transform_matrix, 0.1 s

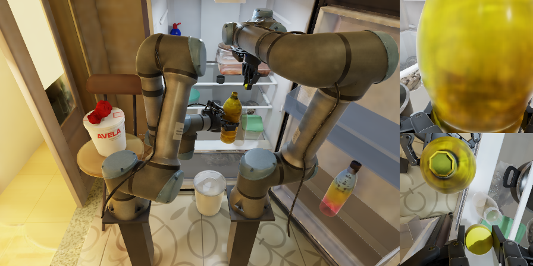R 435 -268 397, 2 6 -100, 97 25 4, 32. L 382 -205 240, 54 -79 -30, -83 -56 -1, 81. Camera -567 -10 878, 80 -3 -60, -3 -100 2
right matrix: -0.255 0.967 0.024 0.435 0.966 0.253 0.058 -0.268 0.050 0.038 -0.998 0.397; gripper: 0.032
left matrix: 0.158 -0.828 0.537 0.382 -0.254 -0.560 -0.789 -0.205 0.954 -0.011 -0.299 0.240; gripper: 0.081

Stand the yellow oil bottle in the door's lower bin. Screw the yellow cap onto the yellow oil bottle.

right matrix: -0.434 0.901 0.009 0.427 0.900 0.434 0.036 -0.264 0.029 0.024 -0.999 0.399; gripper: 0.000
left matrix: 0.133 -0.873 0.469 0.371 -0.265 -0.487 -0.832 -0.215 0.955 -0.013 -0.297 0.240; gripper: 0.041
